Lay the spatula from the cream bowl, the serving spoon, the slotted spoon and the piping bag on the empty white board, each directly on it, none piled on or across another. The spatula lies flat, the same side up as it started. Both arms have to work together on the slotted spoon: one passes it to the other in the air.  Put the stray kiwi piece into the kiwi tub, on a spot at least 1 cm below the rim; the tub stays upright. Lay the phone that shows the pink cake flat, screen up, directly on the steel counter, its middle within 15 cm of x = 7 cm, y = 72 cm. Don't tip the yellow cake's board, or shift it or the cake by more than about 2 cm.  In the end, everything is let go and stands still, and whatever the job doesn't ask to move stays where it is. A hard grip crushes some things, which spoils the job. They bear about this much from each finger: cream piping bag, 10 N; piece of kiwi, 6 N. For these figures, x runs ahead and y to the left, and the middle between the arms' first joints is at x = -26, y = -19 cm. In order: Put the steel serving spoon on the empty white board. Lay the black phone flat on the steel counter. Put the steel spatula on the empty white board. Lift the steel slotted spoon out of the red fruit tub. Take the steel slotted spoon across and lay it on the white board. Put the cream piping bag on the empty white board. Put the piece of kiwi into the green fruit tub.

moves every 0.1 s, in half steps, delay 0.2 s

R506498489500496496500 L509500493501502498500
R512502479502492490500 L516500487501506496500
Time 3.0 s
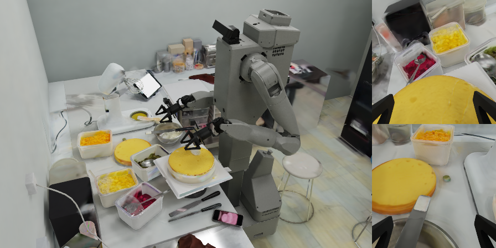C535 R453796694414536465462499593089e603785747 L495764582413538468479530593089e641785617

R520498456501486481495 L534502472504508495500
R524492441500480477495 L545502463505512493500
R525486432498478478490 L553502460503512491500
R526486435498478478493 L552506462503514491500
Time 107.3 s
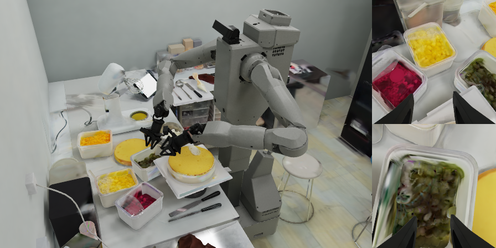C535 R447795616466586462426500567036e469739745 L468762566418557503503500600044e613719526

hold
hold
hold
hold
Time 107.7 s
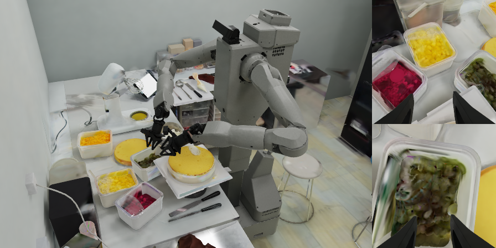C535 R447797617466586462426500567037e469739745 L468762566418557503503500600044e613719526

hold
hold
hold
hold
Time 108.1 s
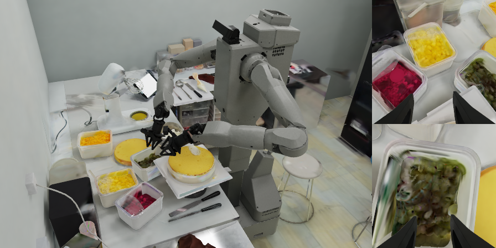C535 R447797617466586462426500567037e469738745 L468762566418557503503500600044e613719526

hold
hold
hold
hold
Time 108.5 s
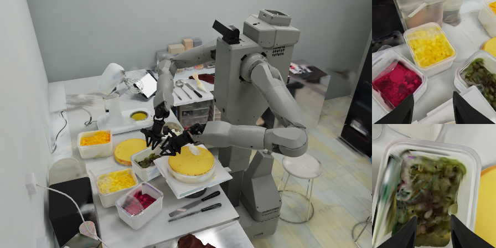C535 R448797617466586462426500567037e469738745 L468762566418557503503500600044e613719526

hold
hold
hold
hold
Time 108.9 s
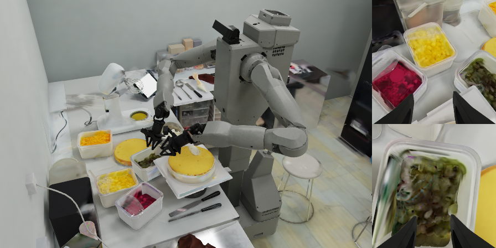C535 R448797617466586462426500567037e469738745 L468762566418557503503500600044e613719526

done
